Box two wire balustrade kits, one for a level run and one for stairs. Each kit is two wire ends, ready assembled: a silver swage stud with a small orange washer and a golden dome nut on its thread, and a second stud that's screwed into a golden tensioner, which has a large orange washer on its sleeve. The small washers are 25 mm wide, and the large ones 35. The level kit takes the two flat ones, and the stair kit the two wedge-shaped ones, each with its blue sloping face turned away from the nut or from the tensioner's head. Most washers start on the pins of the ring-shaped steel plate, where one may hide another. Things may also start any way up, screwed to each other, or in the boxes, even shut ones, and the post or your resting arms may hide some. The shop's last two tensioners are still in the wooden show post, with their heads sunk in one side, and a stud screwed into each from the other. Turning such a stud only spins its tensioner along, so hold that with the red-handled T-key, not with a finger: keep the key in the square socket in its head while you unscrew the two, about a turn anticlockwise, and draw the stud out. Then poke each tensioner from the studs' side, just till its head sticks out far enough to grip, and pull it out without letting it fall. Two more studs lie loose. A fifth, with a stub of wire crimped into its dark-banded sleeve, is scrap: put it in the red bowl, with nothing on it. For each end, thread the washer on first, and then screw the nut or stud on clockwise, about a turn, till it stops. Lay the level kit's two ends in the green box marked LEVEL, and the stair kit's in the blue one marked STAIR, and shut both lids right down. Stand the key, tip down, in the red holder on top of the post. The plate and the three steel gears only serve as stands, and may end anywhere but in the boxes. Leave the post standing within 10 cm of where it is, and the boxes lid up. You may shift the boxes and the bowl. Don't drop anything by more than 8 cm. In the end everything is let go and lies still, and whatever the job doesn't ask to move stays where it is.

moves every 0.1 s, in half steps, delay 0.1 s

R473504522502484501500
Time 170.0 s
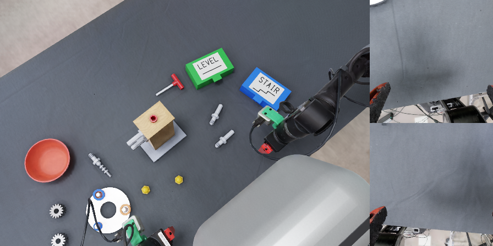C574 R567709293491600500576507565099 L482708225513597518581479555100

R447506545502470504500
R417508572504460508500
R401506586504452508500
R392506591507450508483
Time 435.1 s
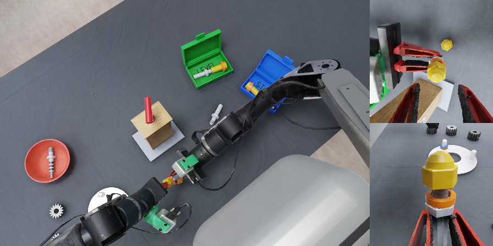C574 R490711264429543445439500579013 L485693260536587533435549441041

hold
hold
hold
R518500526489514481490 L469516484490486503500
R537500554478528463490 L438530465482470507500
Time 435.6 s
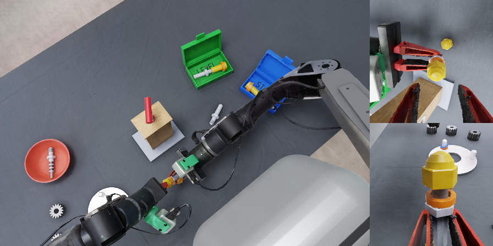C574 R491711264429544445440503580013 L485693259536587533436549440041

R555500593472546448490 L401548449473452512500
R562500613468558440490 L381556439469442514500
R563500622468564440490 L374558434466440514500
R562498623470568444490 L373558433466440514500
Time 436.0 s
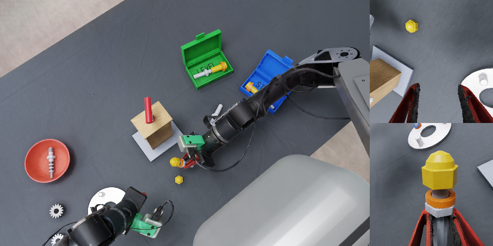C574 R501712278433559455477541588013 L468701250520594526457532416041

R552498626472574448490 L378558432467442513500
R545498628472578451490 L381558431466442512500
R531496627474582458490 L403550443471452511500
R523494628476584462490 L424542454478462509500
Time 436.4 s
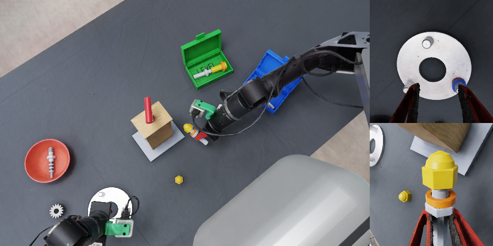C574 R511712299440575473541558570013 L444712239504599509492510401041

R511494627476586466490 L456532472486476505500
R502494622475586471490 L471526482490486503500
R497494619477588475490 L486522492496494502500
R495492618478590476490 L494524495
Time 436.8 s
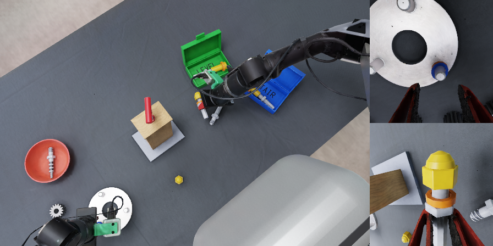C574 R514713323450586492584551517013 L436718234501600501506501400041

R493492611480590480490 L501516496
R490492608482592484490 L500508497
R492494605484592485490
R494494604484592485490
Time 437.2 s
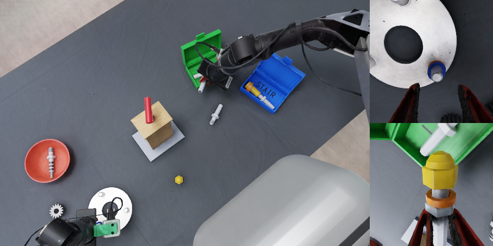C574 R515713345463593507580535451013 L435720233500600500507500400041

R491496584487578490490
R487496566492562494490
R491504541494540495490
R494510528496526495490
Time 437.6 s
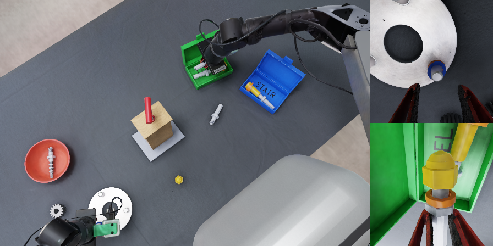C574 R515713360476596515546525415013 L435720233500600500508500400041

R495516514500514497490
R495518506
R496512502
R500508503
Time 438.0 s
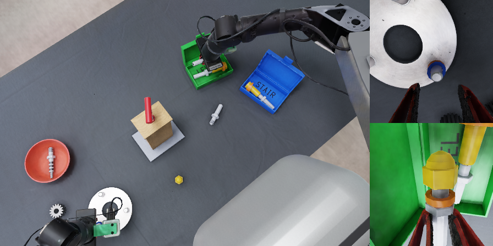C574 R514715363479596516539524411013 L435720233500600500508500400041

R499504502
hold
hold
hold
hold
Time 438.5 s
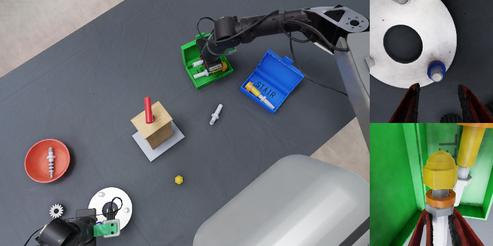C574 R514716363479596516539523411013 L435720233500600500508500400041

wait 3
R513510510 L500522500500506500500
R524520518 L500546503498512499500
R533528520 L503552500500510497500
R537532521 L504546501500508497500
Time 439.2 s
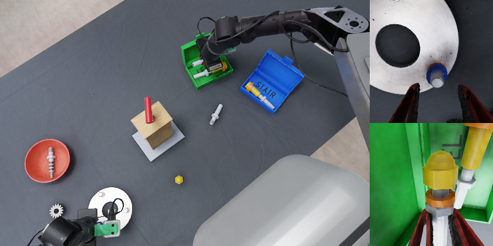C574 R515718364478596516540524411013 L434725233499600500503500400041

R526530515 L504534498
R515528509 L504526501
R506530502 L503514502
R503534502 L502508501
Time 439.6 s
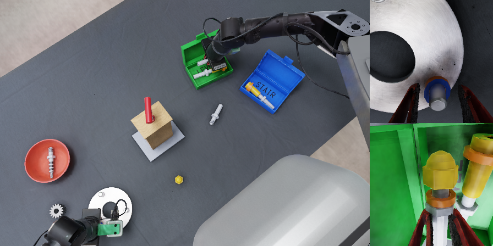C574 R519723367478596517539524411013 L435731233500600499500499400041

R502532501 L502508501500498500470
R498526496 L502508501500498500470
R498514496 L502508497498500499481
R499514492 L504508498501500498488
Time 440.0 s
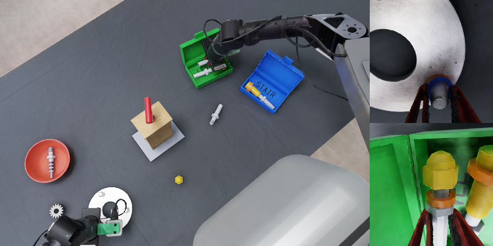C574 R519726369479596517538525411013 L434730233500600500500500400024

R500514490498498499514 L504508498501500498488
R500514490498498499509 L504508498501500498488
R502514491498500499507 L504508498
R503512492 L504508498
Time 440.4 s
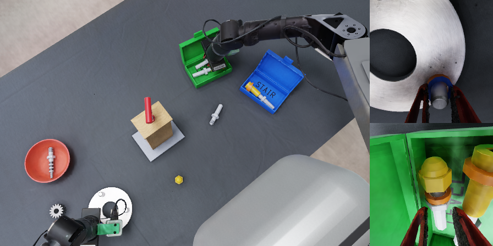C574 R519726369478596518538525411022 L434730233500600500500500400024

R503512492 L504508498
R503512492 L504508498
R503512492 L504508498
R502512491 L504508498
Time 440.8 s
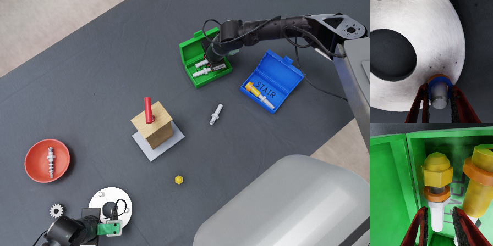C574 R519726369478596518539525411022 L434730233500600500500500400024

R503512492 L504488495
R503512492 L504466495498498499490
R503512492 L501450498
R503512492 L496442505
R503512492 L495464504
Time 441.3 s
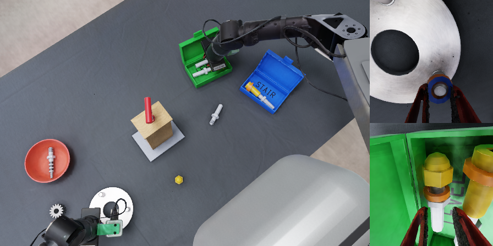C574 R519726369478596518539525411022 L435725233501600499501499400024

R505512491 L496482502
R505512491 L497494498
R502512491 L497496498
R503510492 L496496499
R505512491 L497496500
R505512491 L497496500
R505512491
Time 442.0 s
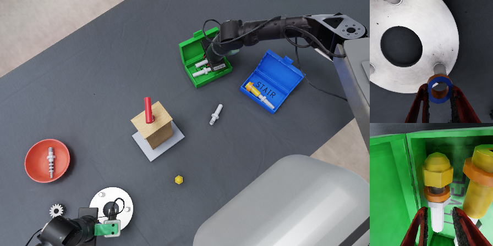C574 R519726369478596518539525411022 L435722234501600500501500400024

R505512491
R505512491
R503510492
R503510492
R505512491
R509474489 L522476514504496501490
R513438487 L541454529509492502490
R507388500502494501479 L567446554516490499490
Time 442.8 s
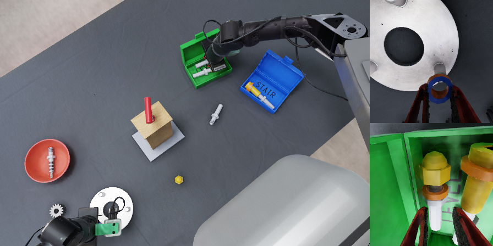C574 R519726367479596516539523411022 L437719234500600501505501400024

R499352527510488507479 L583450569518488499490
R494338544517484511491 L605466580515486497490
R491340544519482512500 L613478586512482494490
R489364544515486509500 L620490590509480492490
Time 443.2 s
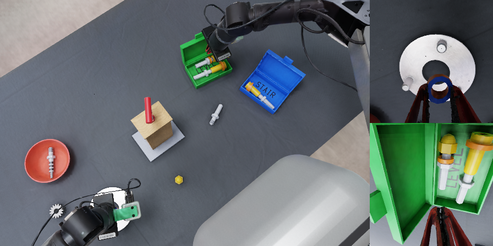C574 R518703368474595518548528417000 L452711246500599510520510403024

R485388546514490505500 L623498589507478490490
R481420548509494502500 L626502589507474490490
R478442551 L624504588506470489490
R469468550500502497500 L625514583501464488490
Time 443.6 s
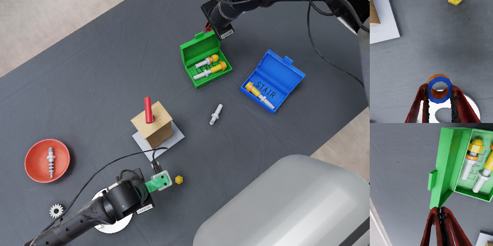C574 R516687376471593522553535422000 L473710262503599516542513410024

R465486549498504493500 L620524580499460489490
R466508542496506492500 L608538566495458491490
R464522533493506492500 L596546556489456491490
R472542524489508491500 L578556542488456493490
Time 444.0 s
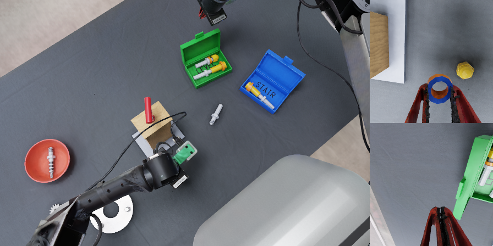C574 R511687387475594521551532420000 L492715277504599515569508428024

R475558516486510489500 L566558536486454495490
R479578504483510487500 L550552521488466496490
R480588493483512487500 L534540511491478498490
R483582482489506491500 L521536506496490499490
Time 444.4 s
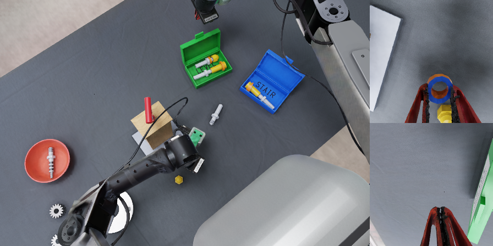C574 R509699392483598515546521414000 L502724283504600508586501450024

R484568475495500496500 L513538503
R496538479 L508534499
R510516487 L507530498
R522484481 L506518499
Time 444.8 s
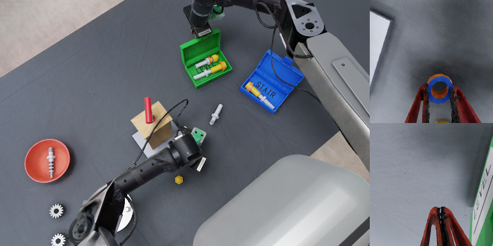C574 R507711387487599510547515413000 L503730283502600507588501452024

R529462475 L507510498
R544454456 L506506499500500497514
R554452446 L506504499501500498513
R562472436 L506504499501500498509
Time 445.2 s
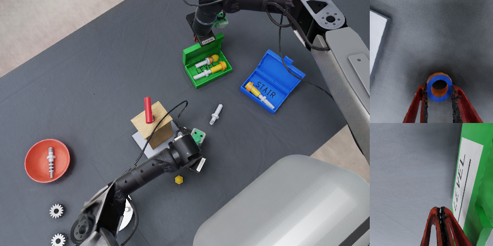C574 R510708377486599510546515413000 L503732283502600506588501453030

R566490434 L506504499
R559510439 L504504498
R553526445
R547542453
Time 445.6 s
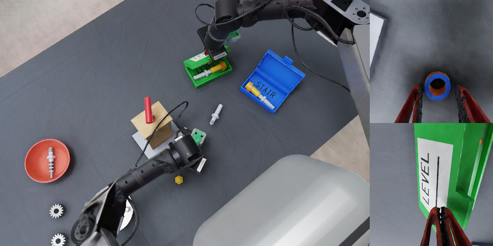C574 R518707364485598511546517413000 L503732283503600507588501453035

R540550455
R532554464
R524552473
R515542484
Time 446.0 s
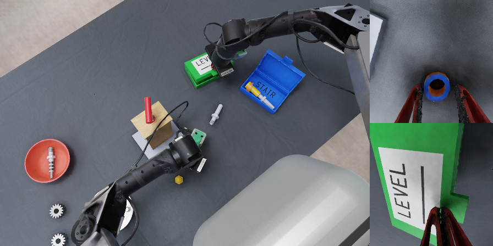C574 R524716356486598511546517413000 L503732283503600507588501453035

R509530492
R504514498
hold
R504504501
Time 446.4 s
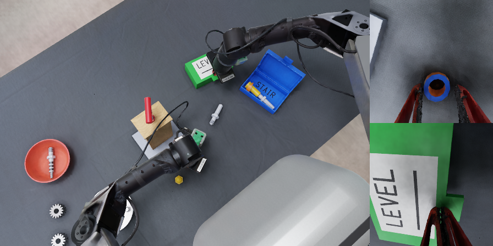C574 R525721354486598511547516413000 L503732283503600507588501453035

R504502501
R504502501
R503502500
R503502500
hold
R501480498 L497478498
R502456497 L494454498
R493450482498494499500 L489452489503506500500
R484452475500488500500 L483462479506512499500
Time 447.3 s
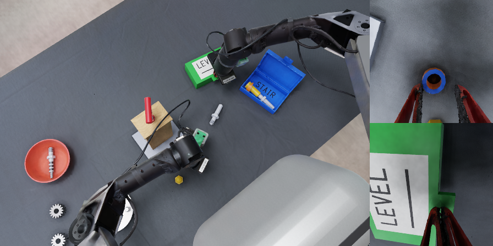C574 R526720352487599509547514413000 L505728283505600507587499452035

R473466446500480500500 L478480453504512495500
R470476421498476496500 L479488436500512493500
R461486397496468495538 L467494419498510493500
R451492379495464496538 L464498409496510492500
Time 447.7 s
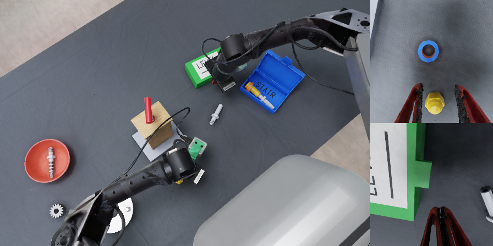C574 R523716341488599506557512419005 L502723274509599509583498444035

R449494370495462496527 L454502419496504495500
R450498365496460495508 L447504434
R450498365495460494500 L437502454497496500500
R449498363494460495500 L428500465498494503500
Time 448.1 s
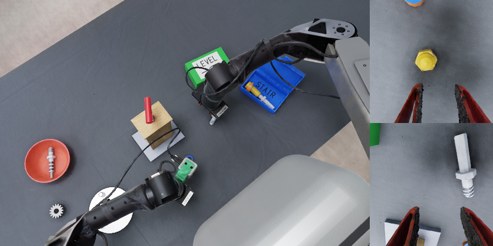C574 R515717318491600501575507434037 L494723260512599507581494441035

R451498367494460495500 L402498480498486509500
R454500366494460495500 L383498491499482512500
R460500394496468495500 L384496499499482514500
R468500417498474496500 L396498501499482512500
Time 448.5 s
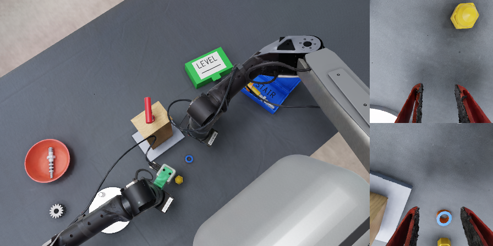C574 R507719291495600494589501455037 L475724256506600507586498449035

R479502449498484499500 L442496501500490507500
R486504469500490500500 L474496501
R493508490503494500500 L494496501
R496510499 L496496502
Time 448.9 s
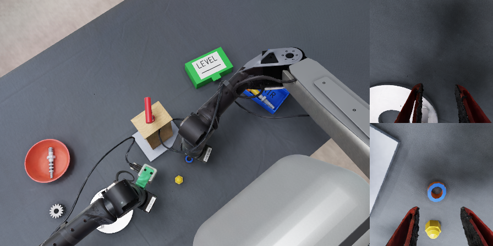C574 R504720283496600492592500461037 L467724255503600506588500453035

R496504502 L496496502
R498496506 L496496502
R497492508 L498498503
R497490508
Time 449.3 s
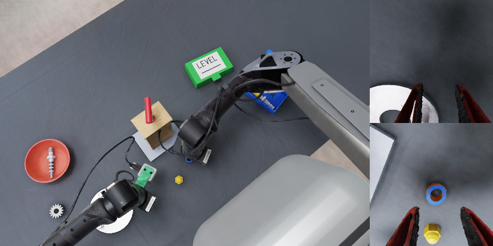C574 R504722283497600492592500462037 L467724256503600507588501453035

R497490510
R498490509
R498492506
R498494503
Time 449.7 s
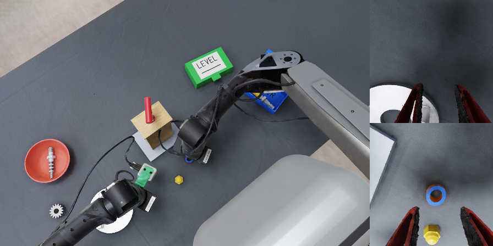C574 R504722283497600493592500462037 L467723256503600507588501453035

R498496503
hold
hold
hold
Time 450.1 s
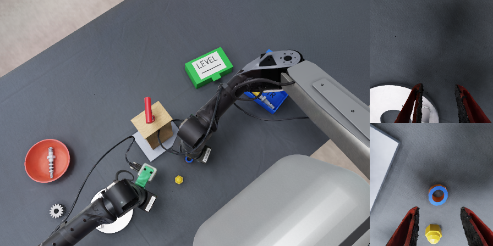C574 R504722284497600494593500462037 L467723256503600507588501453035

hold
R498522496498498499500
R499544492498496499500
R500552490
R504550485497498498500
R501538488
